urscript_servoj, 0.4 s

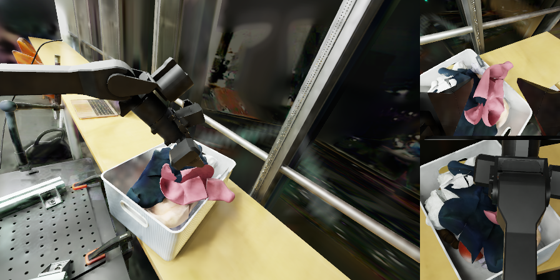R joints -10 115 121 -50 8 5, 529 -117 289, 69 -26 -68, -33 -94 3, 82. Camera 292 -401 545, 61 63 -48, 78 -58 22
servoj([-0.1726, 2.0044, 2.1203, -0.8724, 0.1365, 0.0890])
rq_move(11)

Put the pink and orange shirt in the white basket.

servoj([-0.1971, 2.1691, 2.2142, -0.7720, 0.3068, 0.4445])
rq_move(12)
